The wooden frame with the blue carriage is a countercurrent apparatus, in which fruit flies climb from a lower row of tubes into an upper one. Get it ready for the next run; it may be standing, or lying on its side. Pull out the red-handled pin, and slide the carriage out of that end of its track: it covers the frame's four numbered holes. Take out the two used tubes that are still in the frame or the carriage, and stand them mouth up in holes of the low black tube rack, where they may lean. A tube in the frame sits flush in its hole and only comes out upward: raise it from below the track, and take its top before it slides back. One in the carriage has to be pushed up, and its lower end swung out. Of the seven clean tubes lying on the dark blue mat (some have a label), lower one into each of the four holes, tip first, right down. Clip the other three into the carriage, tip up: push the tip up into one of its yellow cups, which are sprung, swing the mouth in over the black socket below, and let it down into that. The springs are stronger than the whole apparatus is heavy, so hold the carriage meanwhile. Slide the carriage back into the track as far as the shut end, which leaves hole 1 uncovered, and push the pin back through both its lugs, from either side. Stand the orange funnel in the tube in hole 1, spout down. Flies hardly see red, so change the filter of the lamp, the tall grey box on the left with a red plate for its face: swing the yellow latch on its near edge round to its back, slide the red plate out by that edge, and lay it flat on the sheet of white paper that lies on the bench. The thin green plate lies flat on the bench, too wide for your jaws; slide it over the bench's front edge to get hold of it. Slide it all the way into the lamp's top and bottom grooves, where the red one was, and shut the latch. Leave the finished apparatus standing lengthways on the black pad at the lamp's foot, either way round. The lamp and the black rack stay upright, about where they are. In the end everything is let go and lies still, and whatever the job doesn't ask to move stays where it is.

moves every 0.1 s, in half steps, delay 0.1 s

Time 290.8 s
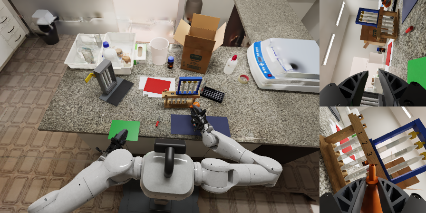C558 R560745405462497592538408513017e631714290 L453741357548494588516599498029e402685252

R481496487507498480490 L468538468500496506500
R481494483511498473490 L468552470502496508500
R483496487507498482490 L477542479500498506500e485514517
R489496489505500484490 L484548491500498506500e479522523
R487494485507500480490 L484564495498496508500
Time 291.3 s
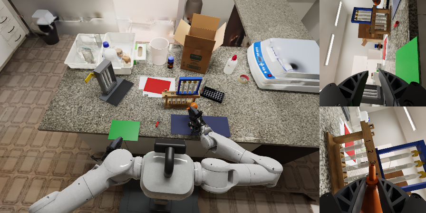C558 R555744401459498591520402506017e631714290 L445751349545495589510600501029e401686252

R485494483509500478490 L484570497498496508500
R489494483511500479490 L486568501500496508500
R491494482511502479490 L486570503500496508500
R493496482509502480490 L486568503500496508500e485550527
R493498486503500488490 L490542503500498506500e489530523
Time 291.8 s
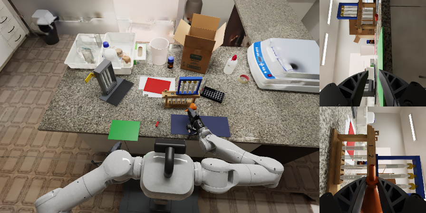C558 R553742397460497591500400497017e631712289 L440769348541499591502600500029e398697256

R497496482509504484490 L498514504
R495490474517506471490
R492494466516506469490
R496492466518508469490
R494494468516508469490
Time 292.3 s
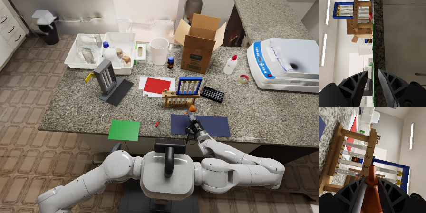C558 R551740391463494593476404484017e632711288 L440772349541500591500600500029e396701258

R494492470516508469490
R493490476514508469490
R489492483514508469490
R486486495514508469490
R482488503512510469490
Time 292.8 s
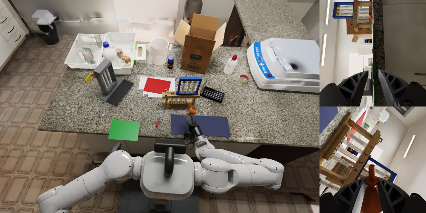C558 R550737385468490594447420473017e631712288 L439772349541500591500600500029e396701259

R481484511513512471490
R477484517511512471490
R471482527510512469490
R468480536510514469490
R466478548508516470490
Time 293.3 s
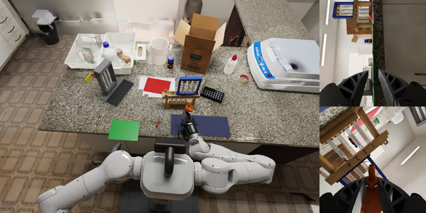C558 R544734390476490596422443474017e628721296 L439772349541500591500600500029e396701259

R465478556507516472490e457562556
R463476560507516474490e451558561
R465480562505516476490
R472482545505510482490
R474482545505512482490
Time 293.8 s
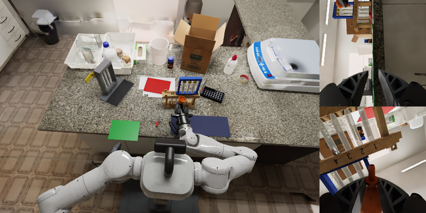C558 R536730403487490599407467484017e617734311 L439772349541500591500600500029e396701259

R471486558503516476490
R470484548503510482490
R472484545503512482490
R473486551503514478490
R470486546503510482490
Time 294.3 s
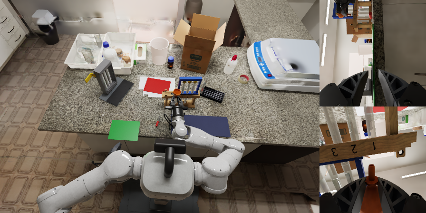C558 R530727416497490599401487496017e606738323 L439772349541500591500600500029e396701259

R482494539503510486490
R488500535503508488490
R490504531501506490490
R493502520500504492490e480512505
R501504512e488514497
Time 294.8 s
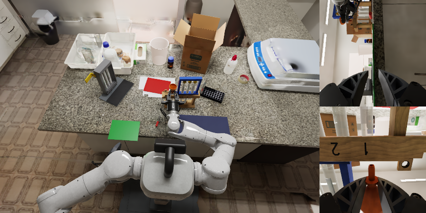C558 R526726425502488599400499502017e597738331 L439772349541500591500600500029e396701259

R506510510
R506512508
R506510506
R506510506
R506510508
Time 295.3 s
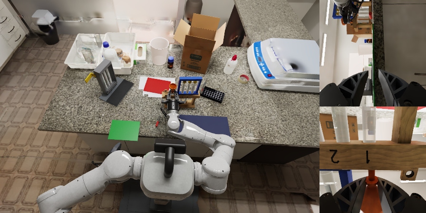C558 R526728427503488599400500503017e596740330 L439772349541500591500600500029e396701259

R506510508
R504508504
R502504500
Re496508496
Re496508496
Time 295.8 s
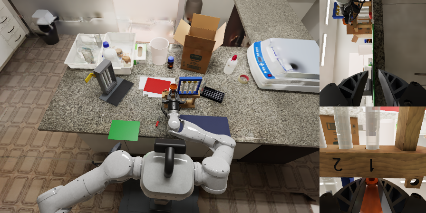C558 R527730428503488599400500503017e596740330 L439772349541500591500600500029e396701259

hold
hold
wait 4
R500506498502500502490 L507502518
R498510496504500502490 L514502533
R498518498 L516496535
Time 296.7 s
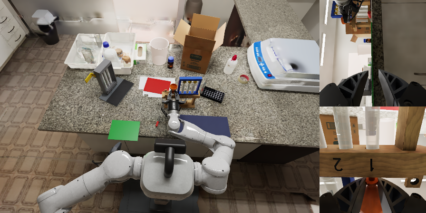C558 R527730428503487599400499503017e596741329 L440773351541501591500600499029e396701259

R500522498 L513496529
R500522500 L513498525
R500520500 L515498525
R500512500 L511496515
R500506500 L504496504
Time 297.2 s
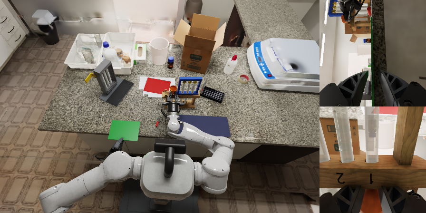C558 R527734428503486599400499503017e596742328 L443773358541500591500600500029e395705262

L500500500500500500472
L500500500500500500472
L500500500500500500486
hold
hold
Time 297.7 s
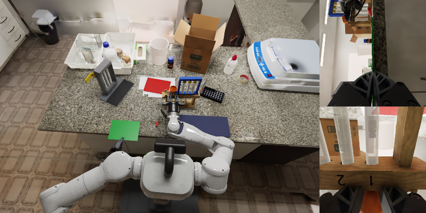C558 R527735428503486599400499503017e596743328 L443772358541500591500600500003e395704262

hold
L500474500504500500498
L500448500510500499498
L498438500512500499498
L496442500512500501498
L486452507510502509498
L477460515511502517498e500468500
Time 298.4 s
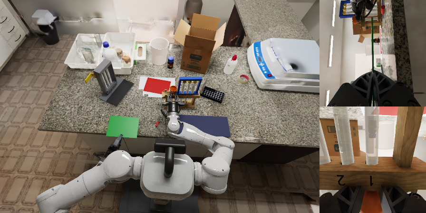C558 R527735428503486599400499503017e596743328 L442760359541493591498600509003e396699260

L465470526509504528498e496470506
L460478532510506534498
Re496510494 L452482534510504536498
Re496510494 L450482537510504536498
L448482537510504536498
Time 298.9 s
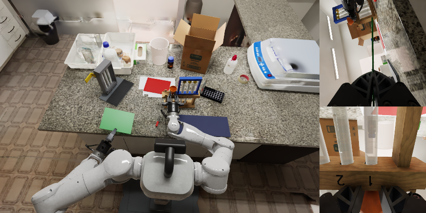C558 R527735427503486599400499503017e595743327 L433753367546496589473594518003e395694260

L448482539510504538498
L450482539510504538498
L452482538510506536498e491484520
L450482539508506536498e489484525
L452484538508506538498
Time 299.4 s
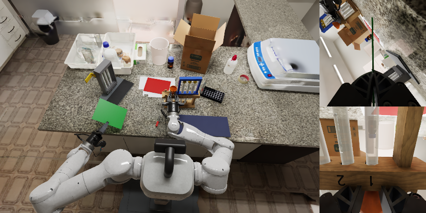C558 R527735428503486599400499503017e595744327 L419749377550505587444578528003e394691263

L450484539510504538498
L450482541510504538498
L450480541510504536498
L450480541510504536498
L450482541510504538498
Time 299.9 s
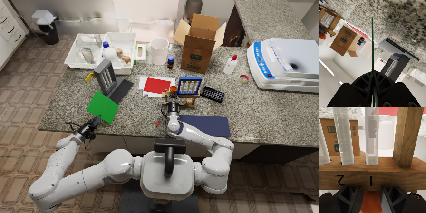C558 R527735427503486599400499503017e595744327 L407745387550515585423553536003e392690268

L450480541510506538498
L450480541510506536498e490492535
L450480541510504536498e490492537
L452486538508504536498
L454484538510504534498
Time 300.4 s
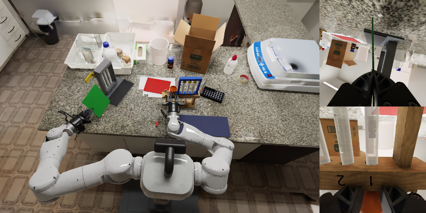C558 R527735427503486599400499503017e595744327 L393741397547524585412521543003e390690275

L471488525507504520498
L483492525505502514498
L487494529503502516498
L490490531505502514498
L497494524502500506498
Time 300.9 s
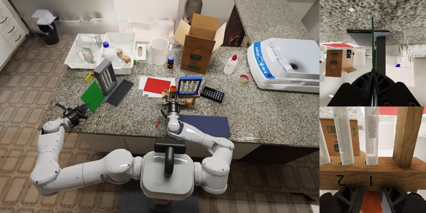C558 R527735427503486599400499503017e595744327 L387739405545529585411502546003e388691281

L503498520
L505498518
L505498516
L505498514
L503496512
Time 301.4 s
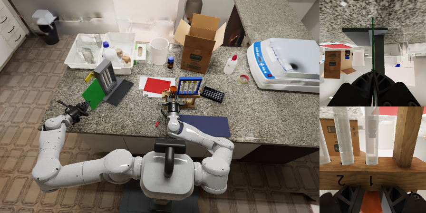C558 R527735427503486599400499503017e595744327 L388739409544529585411501546003e388692284

L503496512
L503496512
L502498508
L500498504
hold
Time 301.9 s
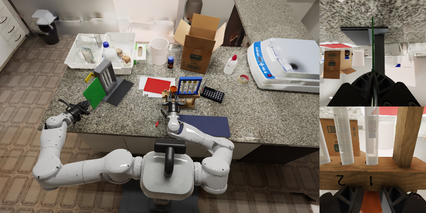C558 R527735427503486599400499503017e595744327 L389739411544529585411501546003e388692286

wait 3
R500500500500500500519 L502498506
R500500500500500500519 L507498514
R500500500500500500515 L511498519
L511500521
L507502520
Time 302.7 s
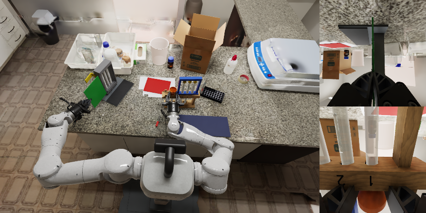C558 R527735427503486599400499503035e595744327 L389738414544529585411501546003e388693287

L503504516
R501500486 L501504512
R501500472 L501502510496500502498
R500502462 L503498512494500502498
R500504458 L505494514494500502498
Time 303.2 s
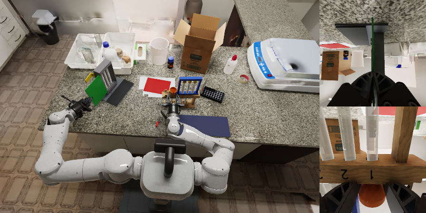C558 R527734424503486599400499503035e596744326 L390739418544531584411501546003e387694291

R500504456 L505494512494500502498
R500502458 L504494510
R498502464e503516476 L502496508498500502498
R499502472e501518476 L502496506
R501504484 L502498504
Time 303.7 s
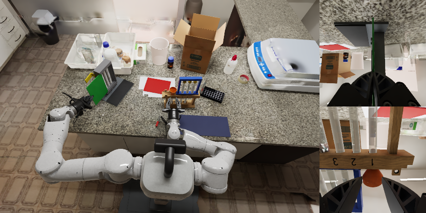C558 R527735414503486599400500503035e598746321 L392737420544535583411501546003e387694292

R502500494 L504498508
L507498512
L507498514
Re493514486 L505498512
Re493516484 L505498512
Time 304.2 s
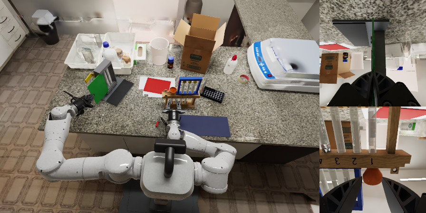C558 R527735413503486599400500503035e598747319 L393737422544535583411501546003e387694294

L507500512
L504500510
L502500504
hold
hold
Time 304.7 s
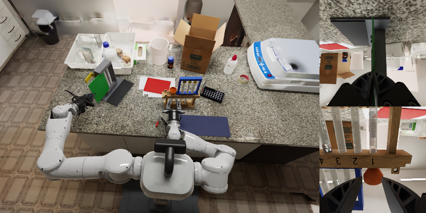C558 R527735413503486599400499503035e598749318 L394737424544535583411501546003e387695295

hold
hold
hold
L507500514
L513498527
L518498535
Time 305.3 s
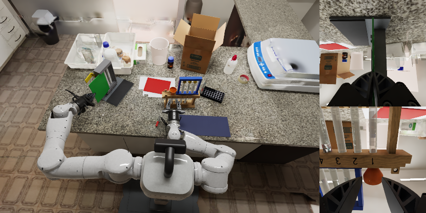C558 R527735413503486599400499503035e598749318 L395737426543535583411501546003e387695297

L518498533
L518500533
L518498533
L518498533
L518498533
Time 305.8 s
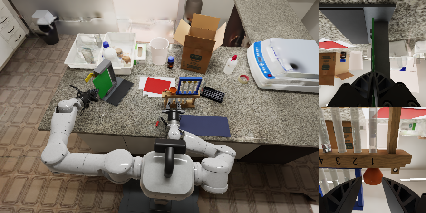C558 R527735413503486599400499503035e598749318 L399737434543535583411501546003e388697303

L518500531
L515500527
L511500521
L507498512
L506498510
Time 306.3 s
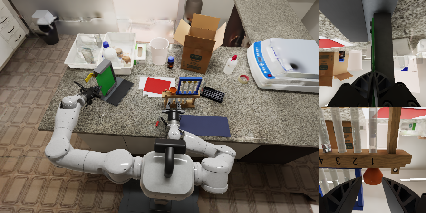C558 R527735413503486599400499503035e598749318 L403737441543535583411501546003e389698309

L504500510
L507500512
L507500512
L507500512
L506500510
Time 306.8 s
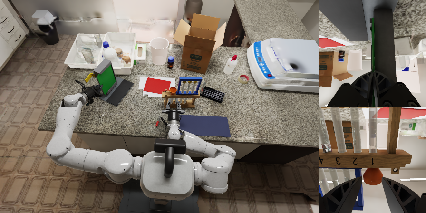C558 R527735413503486599400499503035e598749318 L404737443543535583411501546003e389698311

L504500506
L502500504
L502500504
L502500504
hold
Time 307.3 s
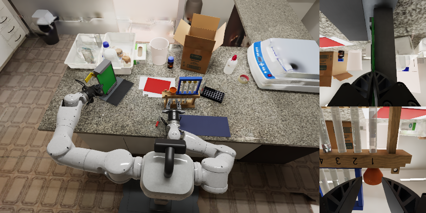C558 R527735413503486599400499503035e598749318 L404737444543535583411501546003e390698312

hold
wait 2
R494500498493496514472 L504500502498500500520
R488502497485490529472 L504500502498500500520
R486498495486486535485 L502500500500500500513
R488498497486488535500
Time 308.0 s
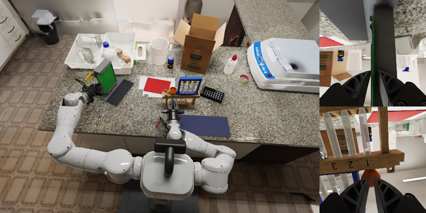C558 R525736412499494600401486498006e598750317 L404736445543535583411501546021e390698312

R490500497486488533500 L489494475498502500500
R488500497486488535500 L477484449
R492500496486488533500 L473474437490502499507
R490498497486488533500 L483472433484506495507
R498498498493494518500 L490474462492504496500
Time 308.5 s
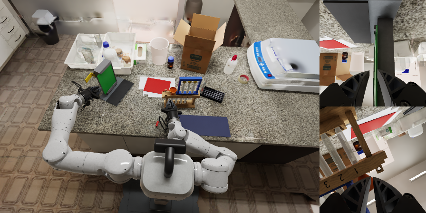C558 R521736411487506599411455491005e599751314 L402734434546539580413505548026e388697305

R498500498493494518500 L494478460488504497500
R492504498487490527500 L503476442476510493500
R496498500491494520500 L496472458484506495500
R496498498491494520500 L491468470488504495500
R490502497486488531500 L490468460482506493500
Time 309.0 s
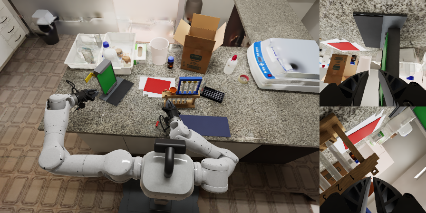C558 R519736411478511597423437489005e600751312 L401729423553549570416517552028e387695300

R490500497486488533500e514494491 L475452481490498491500
R494500498486490533500e514494493 L466446502496494490500
R492500498487490529500 L463450522504490492500
R496500500487492527500 L460450540510486492500
R496502500489494521500 L466462536508486494500
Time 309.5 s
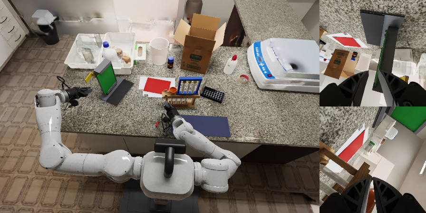C558 R515737409463515591446416492005e602751309 L393718422554548569416526547028e388695303

R496500500491492522500 L466464538508486496500
R494502498489492525500 L466464538508488498500
R500504500489494519500 L472468533508490500500
R494502500489492521500 L477476529502490504500
R494504500489492523500 L479482523498492506500
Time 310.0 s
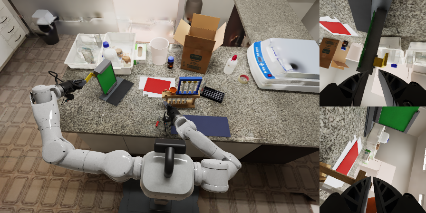C558 R513736408452515586465406497005e602752306 L385710431546543577411525539028e389695310

R496504500491494520500 L485482521500496506500
R494504500487492525500 L491490514495498512500
R490504499484488531500e502502492 L494498508489498521500
R492504500485490529500e502500494 L502498504487502523500
R494506500487492523500 L506502500487504521500
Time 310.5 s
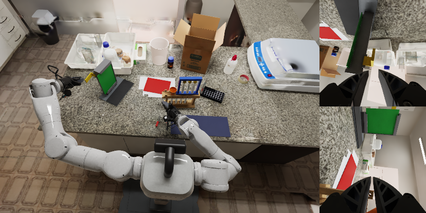C558 R509736408441511580489401506005e601754303 L381709434537554576407515534028e391693315

R496504500489492521500 L506504500489502517500
R494502500491494520500 L506508498487502517500
R494504500489494521500 L506510496485502519500
R492504498489492523500 L506506498487502519500
R500504502495496512500 L506500500495502510500
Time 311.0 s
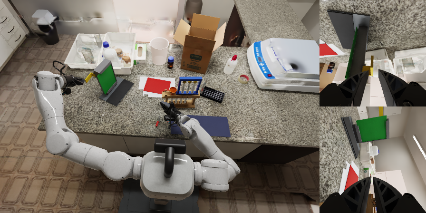C558 R507736407433506574509402515005e600755301 L381712433527569567406503535028e392691319

R502506504 L506498502
hold
hold
Re521482513
Re541462524
R502506500e548452530
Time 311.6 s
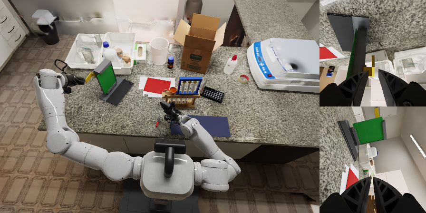C558 R507736407432504573513402517005e602754302 L382712434525571566407500535028e392691320

R502506500e546448532
R504504502e548440536
R506504504e548432538
R510506503e548426540
R512508503e544420540
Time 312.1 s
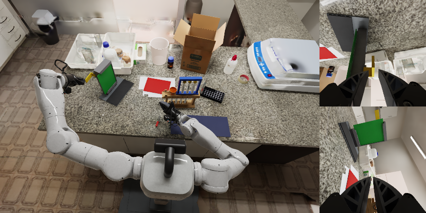C558 R505736407431504572512402517005e610743310 L382712433525571566406500535028e392691320

R514508505e540418540
R514506505e534414540
R516506507e530412541
R516508507e524410539
R518508507e518408539
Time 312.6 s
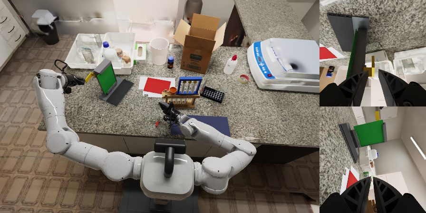C558 R505736406430504571512402517005e616728318 L382712433525571566406500535028e392691320

R518506509e514402541
R518504509e508396544
R518504507e502392544
R518506507e494388544
R516504507e486386547
